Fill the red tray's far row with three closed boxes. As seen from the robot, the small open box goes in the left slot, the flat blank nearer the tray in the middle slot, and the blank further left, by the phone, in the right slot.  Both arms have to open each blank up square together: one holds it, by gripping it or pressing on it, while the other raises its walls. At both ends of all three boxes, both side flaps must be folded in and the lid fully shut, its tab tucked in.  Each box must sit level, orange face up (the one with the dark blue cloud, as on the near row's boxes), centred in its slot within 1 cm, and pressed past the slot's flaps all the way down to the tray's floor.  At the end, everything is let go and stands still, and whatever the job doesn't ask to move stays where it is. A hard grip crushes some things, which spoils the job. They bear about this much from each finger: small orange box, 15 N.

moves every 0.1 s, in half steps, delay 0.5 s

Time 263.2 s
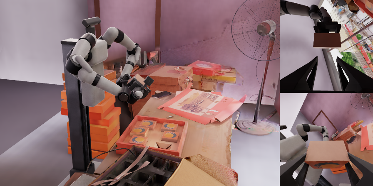C520 R500636665507478597576564509079e421598612 L491644686536469412577564510049e488615790

L494510502
L495512504
L492512503
L492512503
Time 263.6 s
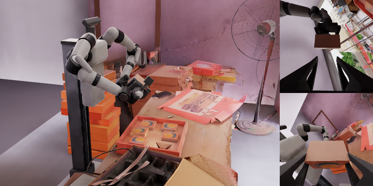C520 R500636665507478597576564509079e421598612 L490645687536469412577563509049e488616790

L494508502
L498506501
L500504500
L500504500
